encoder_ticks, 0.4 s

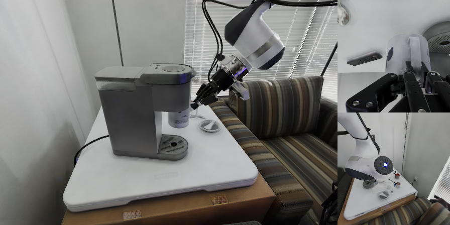R joints -47 50 44 -112 42 162 -113, 679 20 131, 40 59 -70, -81 58 2, 15. Camera 323 472 432, 64 -57 -51, -67 -74 -1
1516,2620,2551,779,2527,3892,761,15

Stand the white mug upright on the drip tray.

1483,2599,2626,669,2578,3983,707,0
